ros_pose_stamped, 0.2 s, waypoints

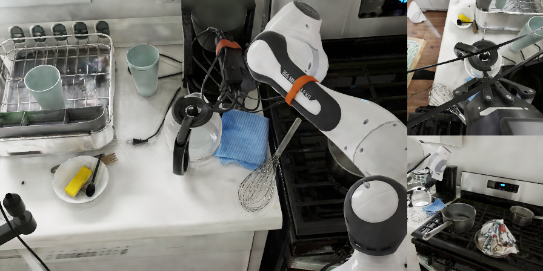R 617 60 145, -12 52 -84, 98 20 -1, 0. Camera -202 42 1183, 58 4 -82, 7 -100 0
pose: {position: {x: 0.6169, y: 0.0596, z: 0.1454}, orientation: {x: -0.608, y: -0.743, z: -0.172, w: 0.220}}
gripper: {position: 0.0002}

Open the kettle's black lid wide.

pose: {position: {x: 0.6145, y: 0.0649, z: 0.1604}, orientation: {x: -0.605, y: -0.749, z: -0.170, w: 0.209}}
gripper: {position: 0.0000}
